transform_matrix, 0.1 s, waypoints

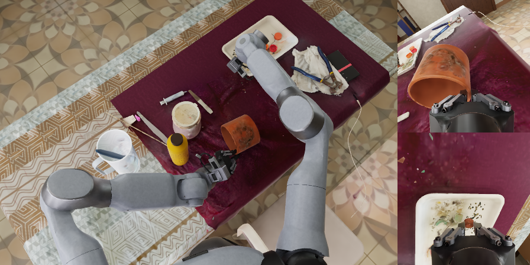R 793 -441 34, 52 -24 -82, 78 53 33, 18. L 402 -262 27, 38 -73 -57, -90 -16 -40, 8. Camera 99 -5 1158, 35 -12 -93, -32 -95 0
right matrix: -0.357 0.778 0.516 0.793 0.811 0.533 -0.242 -0.441 -0.463 0.332 -0.822 0.034; gripper: 0.018
left matrix: -0.199 -0.905 0.376 0.402 -0.663 -0.158 -0.731 -0.262 0.721 -0.395 -0.569 0.027; gripper: 0.008

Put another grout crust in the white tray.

right matrix: -0.357 0.779 0.516 0.793 0.811 0.533 -0.243 -0.442 -0.464 0.332 -0.822 0.034; gripper: 0.034
left matrix: -0.187 -0.909 0.373 0.402 -0.663 -0.164 -0.731 -0.262 0.725 -0.384 -0.572 0.027; gripper: 0.000
